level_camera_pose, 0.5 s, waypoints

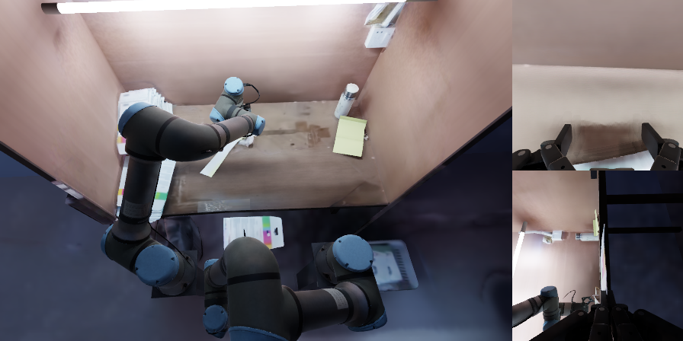R -7 1076 217, 45 0 89, 0 100 0, 2. L -102 1048 887, -4 94 35, 99 0 11, 88. Camera 1068, 0 88 47, 100 0 0
R498769304545500589500600500002 L475762472496594535599500511088

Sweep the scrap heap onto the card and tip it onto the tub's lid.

R498769304545500589500600500000 L475765467496594535599500511088
